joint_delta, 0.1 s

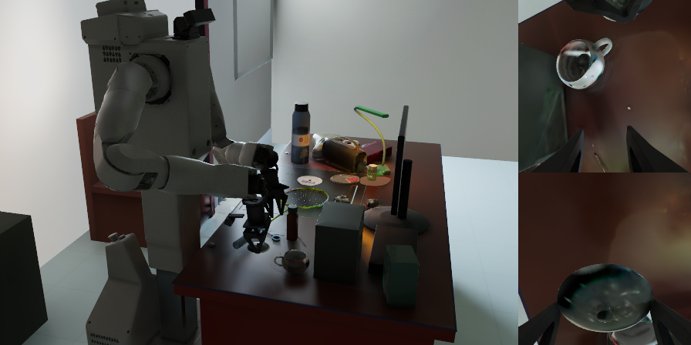R joints -53 -62 85 113 51 36 61, 448 -231 104, 11 1 -99, -10 99 0, 73. L joints 8 22 -41 -114 -45 32 60, 451 -70 145, 36 -53 -77, -90 4 -44, 35. Camera 963 -1655 905, -32 88 -34, 94 34 0

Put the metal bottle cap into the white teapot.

R483544494460483510516496 L467539512456505505505499
